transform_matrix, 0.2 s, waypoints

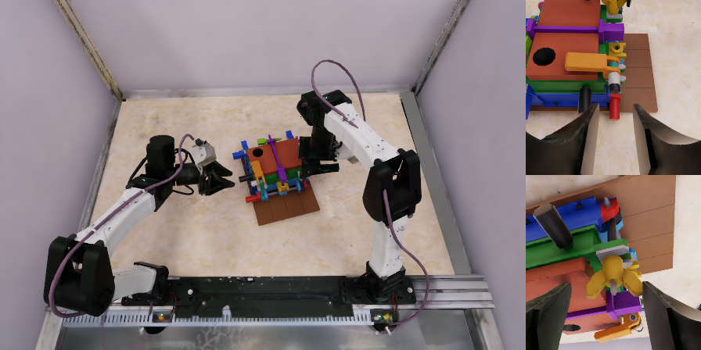R 329 -116 136, -6 1 -100, -100 2 6, 67. L 270 97 180, 22 -94 -25, -97 -24 6, 32. Camera -159 -17 945, 49 3 -87, 0 -100 -3
right matrix: -0.020 -0.998 -0.061 0.329 -1.000 0.019 0.005 -0.116 -0.004 0.061 -0.998 0.136; gripper: 0.067
left matrix: 0.114 -0.968 0.222 0.270 -0.229 -0.243 -0.943 0.097 0.967 0.057 -0.250 0.180; gripper: 0.032

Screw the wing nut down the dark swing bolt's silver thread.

right matrix: 0.005 -0.999 -0.051 0.327 -1.000 -0.005 -0.006 -0.119 0.005 0.051 -0.999 0.141
left matrix: 0.114 -0.969 0.219 0.270 -0.229 -0.240 -0.943 0.096 0.967 0.058 -0.250 0.180; gripper: 0.033
